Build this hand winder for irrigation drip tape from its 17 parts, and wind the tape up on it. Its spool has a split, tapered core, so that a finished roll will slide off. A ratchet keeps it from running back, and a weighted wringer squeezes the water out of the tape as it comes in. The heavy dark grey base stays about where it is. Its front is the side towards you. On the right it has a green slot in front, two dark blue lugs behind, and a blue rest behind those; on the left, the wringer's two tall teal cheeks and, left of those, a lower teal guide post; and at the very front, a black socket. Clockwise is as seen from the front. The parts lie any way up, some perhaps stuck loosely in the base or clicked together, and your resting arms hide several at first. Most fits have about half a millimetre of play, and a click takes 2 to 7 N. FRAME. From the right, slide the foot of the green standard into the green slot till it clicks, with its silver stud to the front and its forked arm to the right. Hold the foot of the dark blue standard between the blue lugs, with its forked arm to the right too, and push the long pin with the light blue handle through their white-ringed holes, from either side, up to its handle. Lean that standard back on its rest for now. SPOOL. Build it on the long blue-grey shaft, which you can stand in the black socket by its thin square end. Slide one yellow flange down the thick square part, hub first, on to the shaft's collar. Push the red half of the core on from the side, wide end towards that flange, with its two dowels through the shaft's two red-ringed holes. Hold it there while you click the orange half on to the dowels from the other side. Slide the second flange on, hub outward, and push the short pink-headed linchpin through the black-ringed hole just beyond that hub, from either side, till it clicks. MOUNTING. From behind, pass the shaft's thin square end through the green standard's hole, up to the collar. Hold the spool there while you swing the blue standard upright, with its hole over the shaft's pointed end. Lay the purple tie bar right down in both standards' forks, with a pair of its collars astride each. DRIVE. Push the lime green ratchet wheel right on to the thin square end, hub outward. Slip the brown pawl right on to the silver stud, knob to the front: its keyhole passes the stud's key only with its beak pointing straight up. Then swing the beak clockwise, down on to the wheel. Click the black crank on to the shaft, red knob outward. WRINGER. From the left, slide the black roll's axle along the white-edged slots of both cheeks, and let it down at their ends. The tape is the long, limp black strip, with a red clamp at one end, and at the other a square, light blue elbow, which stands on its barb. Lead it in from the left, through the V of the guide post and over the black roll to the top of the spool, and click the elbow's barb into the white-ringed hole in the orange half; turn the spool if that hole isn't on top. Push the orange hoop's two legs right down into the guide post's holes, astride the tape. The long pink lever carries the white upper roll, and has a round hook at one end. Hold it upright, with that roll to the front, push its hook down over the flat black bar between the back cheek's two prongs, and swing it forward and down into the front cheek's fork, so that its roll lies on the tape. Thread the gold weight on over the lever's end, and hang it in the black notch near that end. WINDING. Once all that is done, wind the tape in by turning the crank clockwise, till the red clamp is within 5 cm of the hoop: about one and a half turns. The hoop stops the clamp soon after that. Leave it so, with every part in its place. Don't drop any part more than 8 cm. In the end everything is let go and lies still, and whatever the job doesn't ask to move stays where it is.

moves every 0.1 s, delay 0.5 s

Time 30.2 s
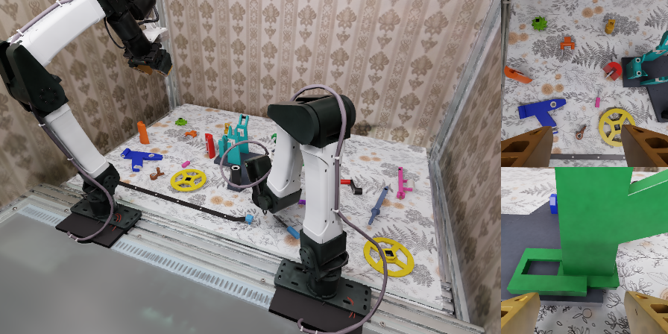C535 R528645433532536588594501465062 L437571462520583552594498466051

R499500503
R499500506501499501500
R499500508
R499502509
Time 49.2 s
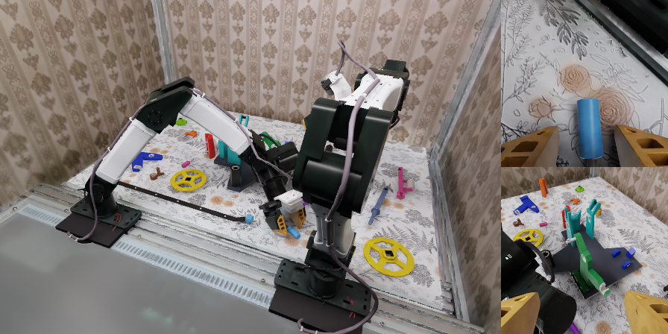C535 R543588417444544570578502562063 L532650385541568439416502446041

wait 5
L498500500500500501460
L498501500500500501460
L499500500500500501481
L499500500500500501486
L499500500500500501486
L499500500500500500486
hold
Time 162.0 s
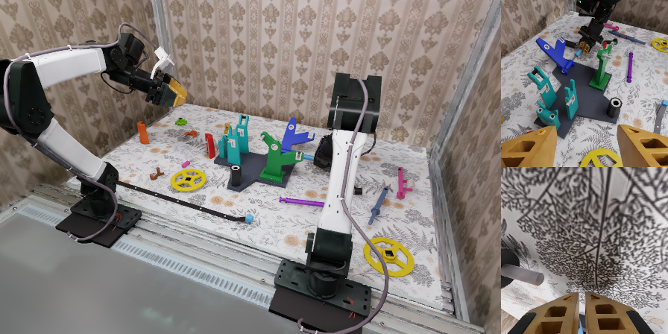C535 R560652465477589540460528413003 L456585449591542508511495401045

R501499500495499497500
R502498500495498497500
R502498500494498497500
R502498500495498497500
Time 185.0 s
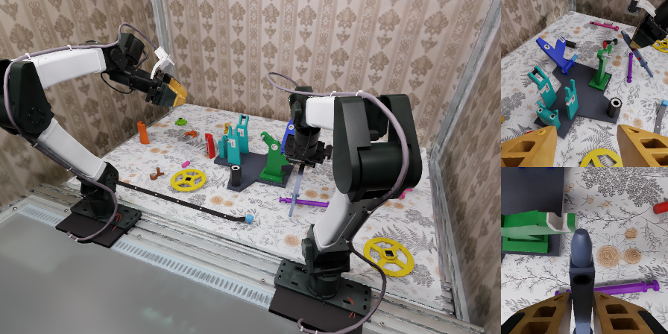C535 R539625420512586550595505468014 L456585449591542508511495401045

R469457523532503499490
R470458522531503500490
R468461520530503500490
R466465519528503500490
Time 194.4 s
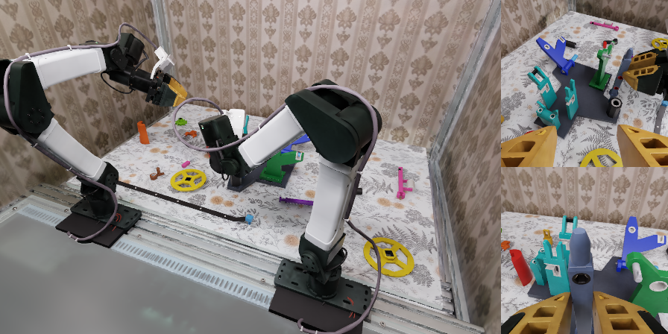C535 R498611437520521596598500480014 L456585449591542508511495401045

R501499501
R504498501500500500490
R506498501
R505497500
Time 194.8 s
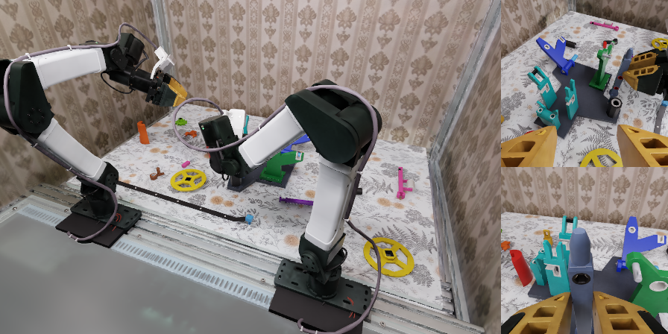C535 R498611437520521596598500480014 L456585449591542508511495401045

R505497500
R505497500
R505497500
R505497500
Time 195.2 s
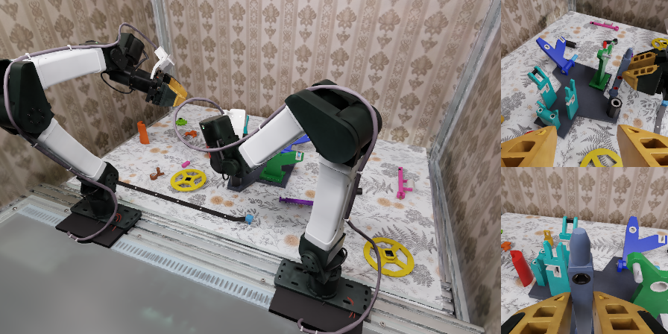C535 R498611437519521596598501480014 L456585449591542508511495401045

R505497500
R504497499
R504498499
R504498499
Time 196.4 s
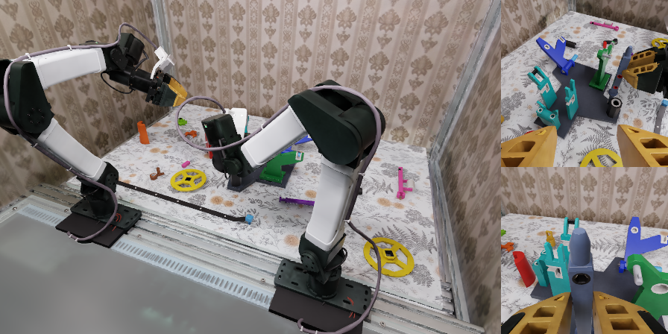C535 R498610437517521596598502482014 L456585449591542508511495401045

R502500500
hold
R503492499
R505484499500502499490
R504476499
R502469501
R499466502
R499467502
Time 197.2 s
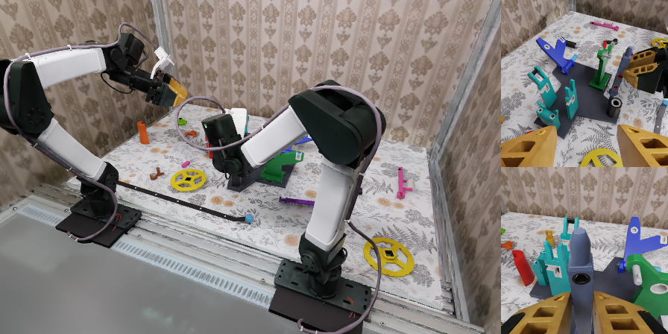C535 R498610437517522596598501482014 L456585449591542508511495401045

R494473501500500502490
R489478500499499502490
R487483499500498503490
R486488497500498504490
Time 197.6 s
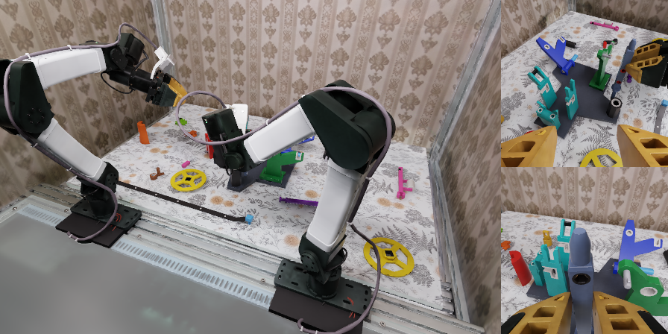C535 R500606436518523596598499481014 L456585449591542508511495401045

R486491496501497505490
R485489497501498506490
R487487499502498506490
R489487500503499506490
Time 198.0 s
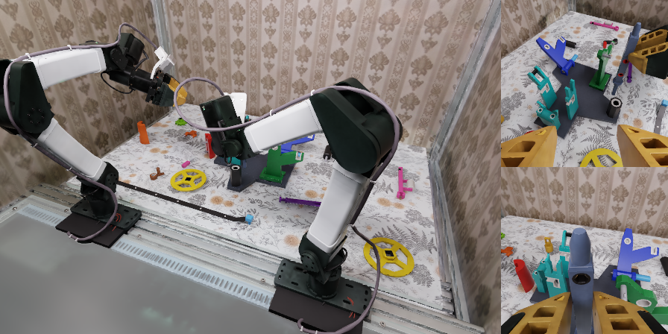C535 R499600437518523596598498482014 L456585449591542508511495401045

R490487501503499507490
R490487501503499507490
R489487501503499507490
R490487501503499507490
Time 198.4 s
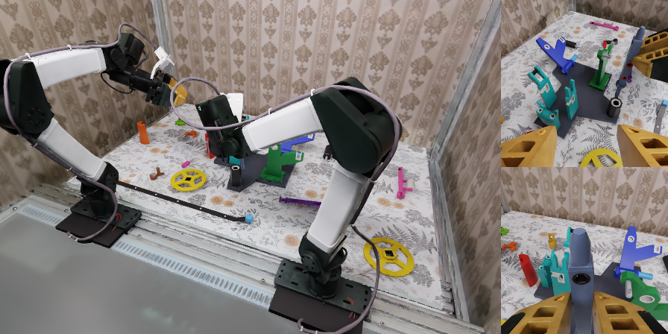C535 R497600435517525595599497483014 L456585449591542508511495401045

R490488501503499507490
R491490502503499507490
R492494501502498505490
R498499502
R501502501
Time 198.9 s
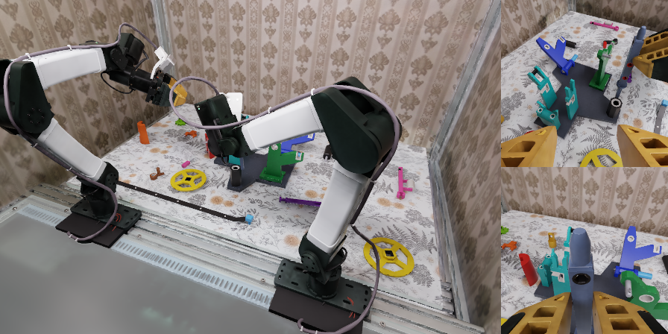C535 R497600435517525595599497483014 L456585449591542508511495401045

R502502501
R502503501
R503503501
R503503500
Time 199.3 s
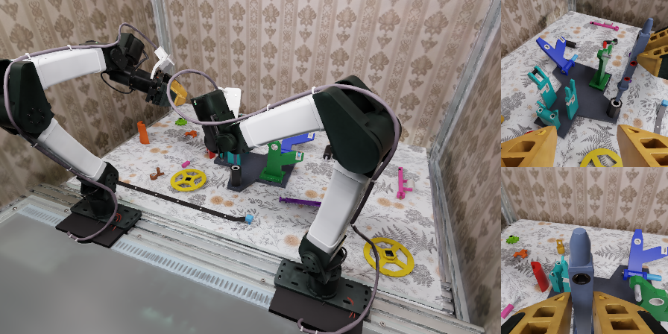C535 R494597435514524596599504484014 L456585449591542508511495401045

R502503500
R502504500
R502504500
R502503500
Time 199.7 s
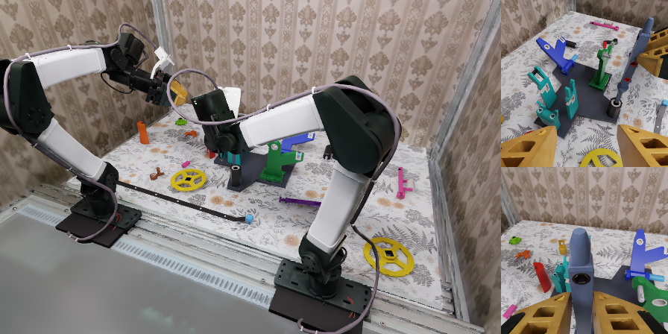C535 R493596435514523596599505485014 L456585449591542508511495401045

R501503499
R501504499
R501503499
R501503500
hold
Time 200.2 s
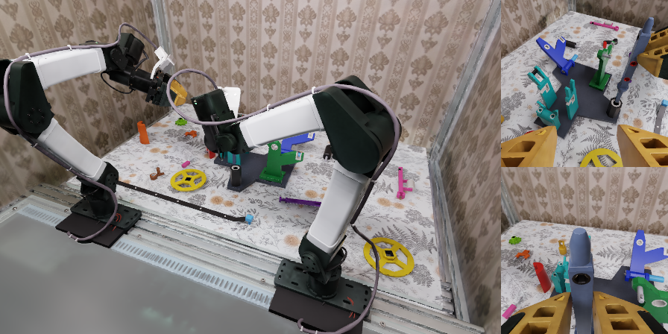C535 R493596435514523596599504485014 L456585449591542508511495401045

hold
hold
R500503500
R500505501
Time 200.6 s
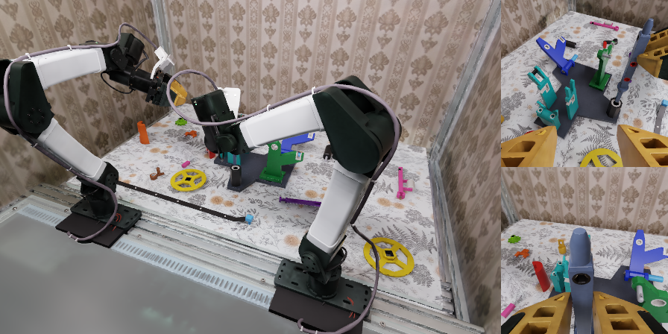C535 R493597435514523596599504485014 L456585449591542508511495401045

R500506501
R500506501
R499506501
R499507502
R499507502
R499508501
R500507501
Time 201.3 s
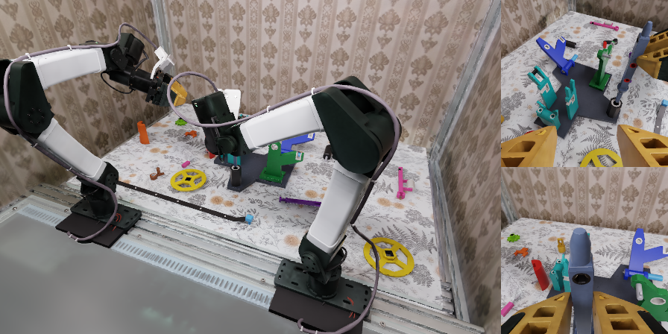C535 R494598435514524596599503485014 L456585449591542508511495401045

R499505502
R499504502
R499503502
R499503502
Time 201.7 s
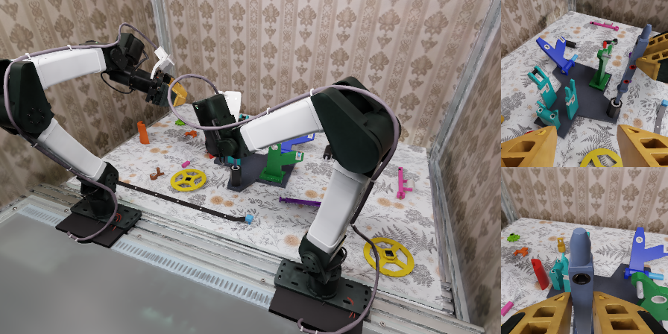C535 R494599435514523596599504485014 L456585449591542508511495401045

R499504502
R499503502
R500502501
hold
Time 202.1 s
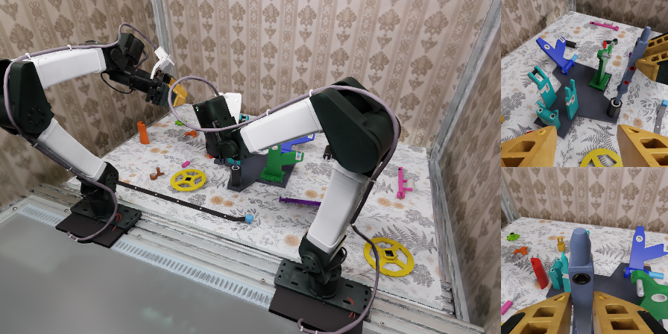C535 R494599435514523596599504485014 L456585449591542508511495401045

hold
hold
hold
hold
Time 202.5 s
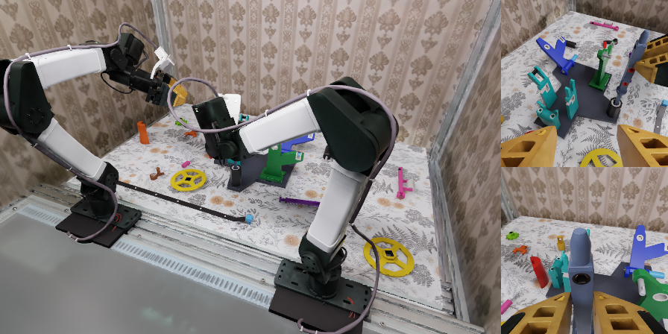C535 R493600435514524596599503485014 L456585449591542508511495401045

R499503500
R498506501499499500490
R499509501
R499510500
R500508500
R499507500
R499507500
R499507500
R499508500
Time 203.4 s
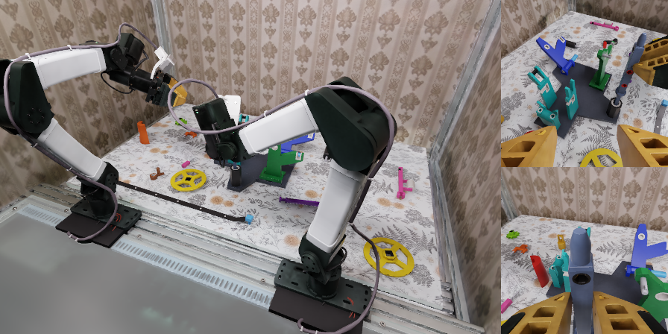C535 R493602435513524596599503486014 L456585449591542508511495401045

R499508500
R499507500
R499508500
R500508500
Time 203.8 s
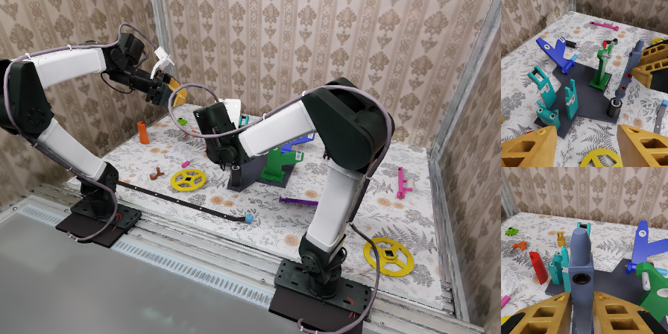C535 R493604435513524596599503486014 L456585449591542508511495401045

R500507500
R499508500
R500509500
R500508500
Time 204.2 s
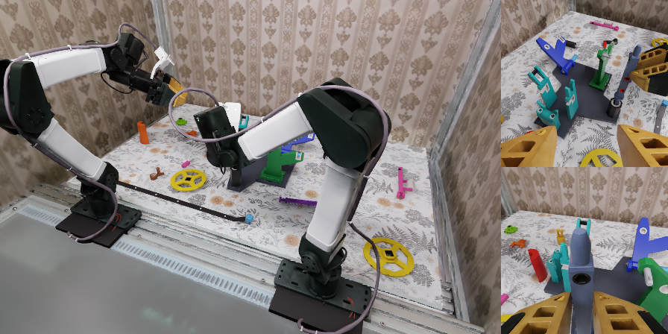C535 R493606435513524596599503486014 L456585449591542508511495401045

R500508500
R500508500
R499507500
R499507500
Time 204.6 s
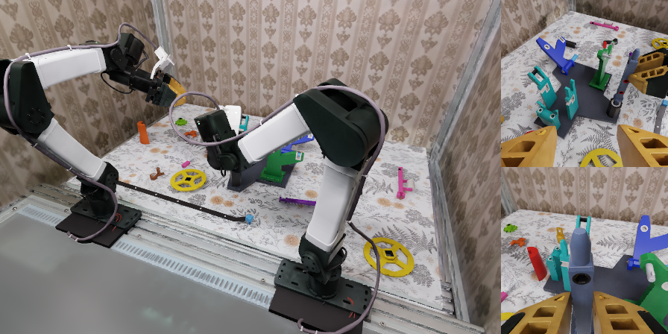C535 R493609435513524596599503486014 L456585449591542508511495401045

R500508500
R500508499
R500509499500500500490
R500509499499500499490
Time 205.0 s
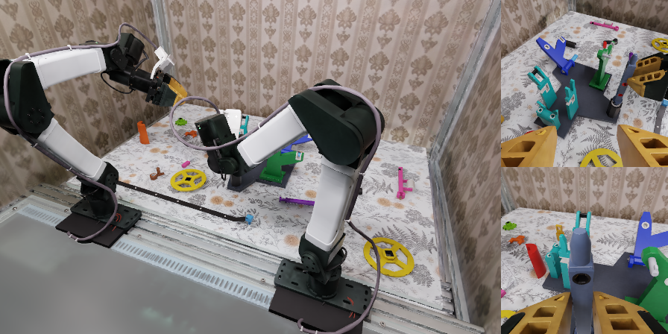C535 R493611435513524596599503486014 L456585449591542508511495401045

R500510499
R500508499
R500509498498499498490
R500511498498499498490
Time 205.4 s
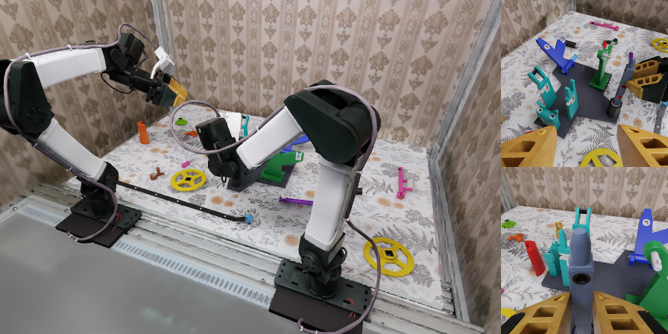C535 R493613435513524596599503486014 L456585449591542508511495401045

R500512498497499497490
R500500500500500500490
hold
hold
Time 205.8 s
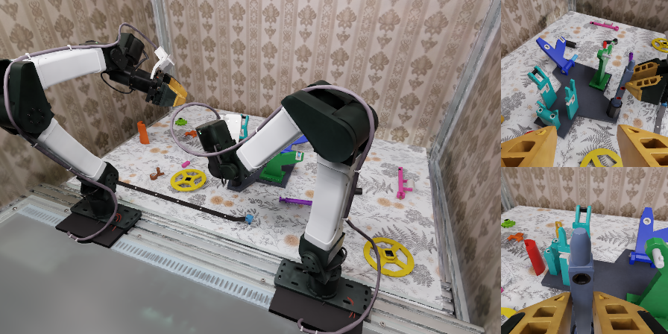C535 R493614435513524596599503486014 L456585449591542508511495401045

hold
R500501500500500500515
R500500500500500500515
R500501500500500500513
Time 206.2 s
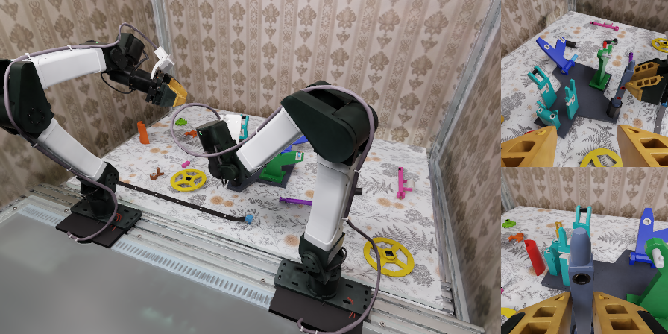C535 R493614435513524596599503486014 L456585449591542508511495401045

R500502500
R500502499
R500502499
R500502499
R501502499
R501502499
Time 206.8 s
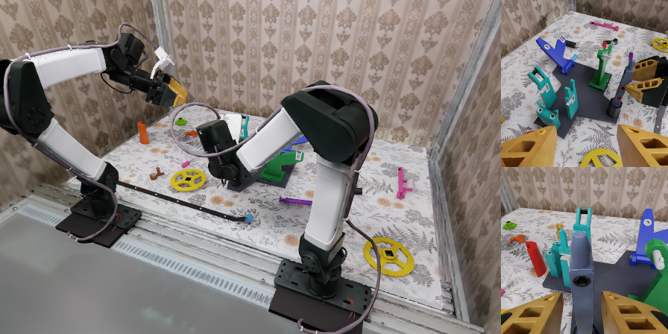C535 R493614435512523597599504486027 L456585449591542508511495401045

R500502499
R500502499
R501502499
R501502499
R500502500
R501502500
R501502499
R500502499
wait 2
R502499491499501499500
R504498484499502498500
R506496479499503498500
R505491481
R502486484503502503500
R501486487503502504500
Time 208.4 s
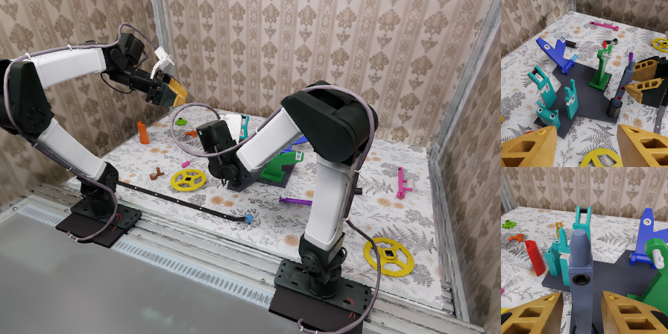C535 R493614435513524596599503486027 L456585449591542508511495401045

R499488487503501504500
R498487487503501504500
R499487488503501504500
R499487488503501504500
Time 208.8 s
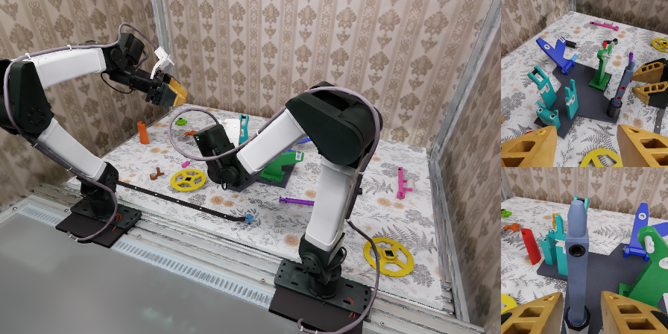C535 R494616431514526595599498486027 L456585449591542508511495401045

R499487489503501504500
R500488492503501504500
R501489494503501504500
R502489496503501504500
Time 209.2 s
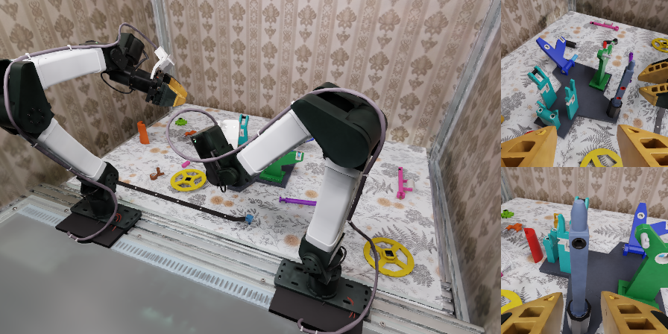C535 R493615428514526596599498486027 L456585449591542508511495401045

R502489496503501504500
R502489496503501504500
R501489497503501504500
R501490497502501503500
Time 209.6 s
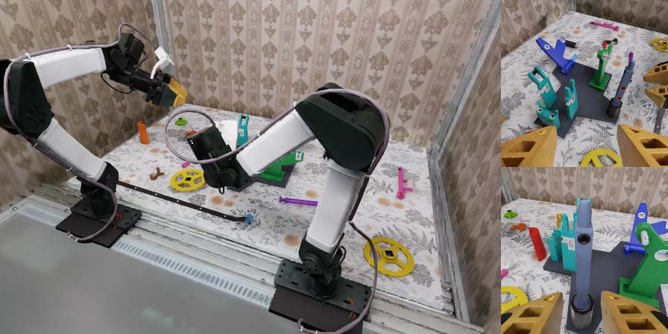C535 R492614426513526596599499487027 L456585449591542508511495401045

R500494498
R500498499
hold
hold
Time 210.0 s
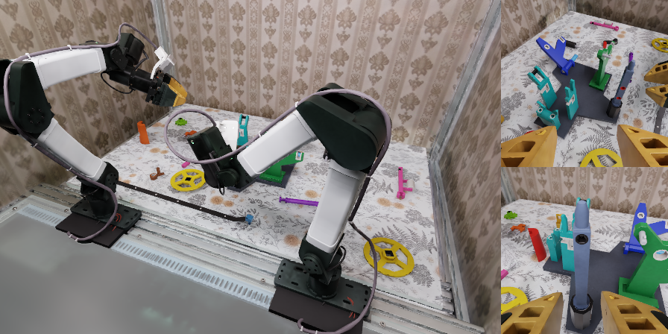C535 R493613425513525596599500487027 L456585449591542508511495401045

hold
R501499491499500498500 L494500496498501501500
R503498480498500497500 L488499491496502501500
R502492470497495498500 L480498493497502502500
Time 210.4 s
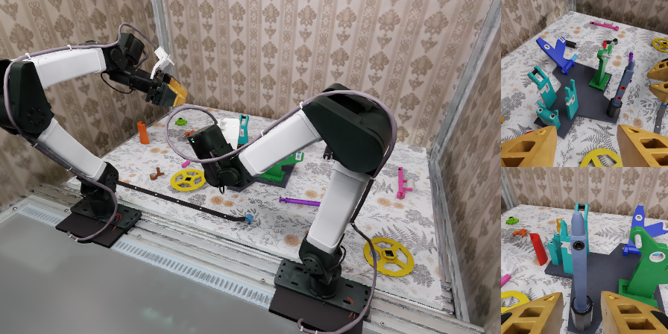C535 R493612425513524596599502486027 L456585449591542508511495401045

R503488466495490499500 L476493494499502503500
R518489476494486498500 L477501500503503505500
R531495487492483495500 L480510502505505507500
R531503496492483493500 L489527499504507510500
R523505501492483492500 L496537497502508513500
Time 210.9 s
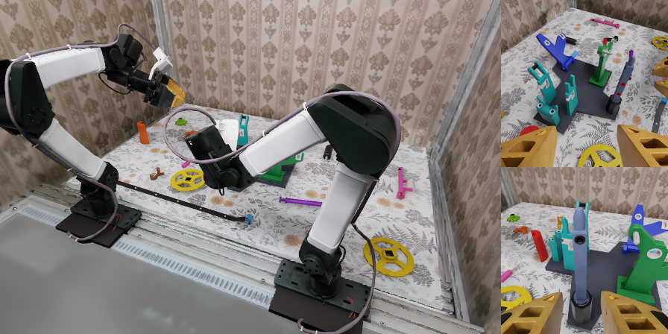C535 R492611421512525596599501488027 L453586449590543509513494401045

R510508501493482491500 L499541495501508514500
R506508500493482492500 L499550493499508516508
R506505500494482493500 L500554493499508517508
R505503500495483495500 L499552494500507517505
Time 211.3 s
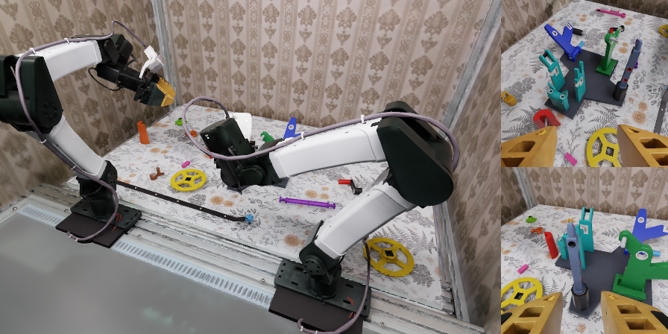C535 R499603413500526597600507498027 L446587452587548511513499401045

R505503500496484495500 L499551495502507517500
R503503499496483495500 L497551496503507517500
R502502499496484496500 L497547496503507516500
R502500499497484497500 L496547495503508516500
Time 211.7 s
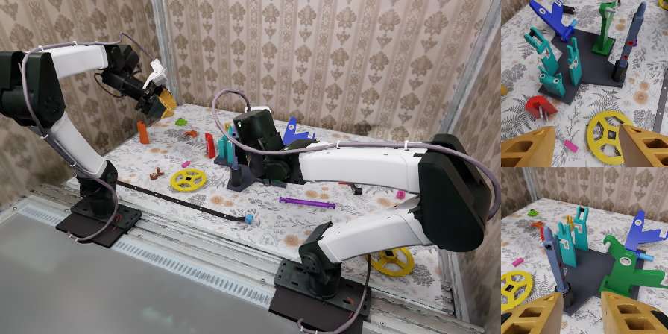C535 R507601414492530595600504508027 L446597451582557505506500400049

R501498499498484497500 L495548493504509516500
R499495499499485498500 L495544492503508515500
R500493499499484499500 L495544491503508514500
R501491500498483499500 L496543491503507513500
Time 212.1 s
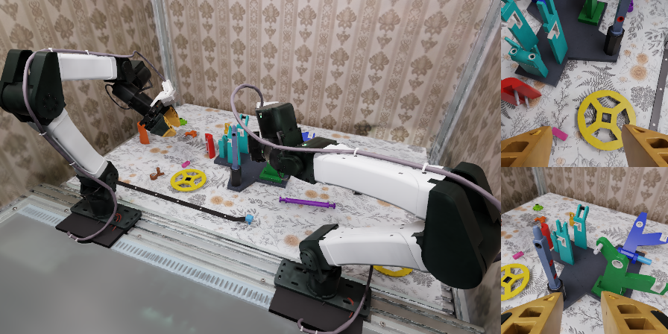C535 R513600415485533593599502516027 L446611448573569498499499400052

R505485501499482499500 L498541490502506512500
R503480500500480500500 L499537491501506510500
R502480499501479500500 L500527493501504507500
R500483497500478500500 L500521493500503506500
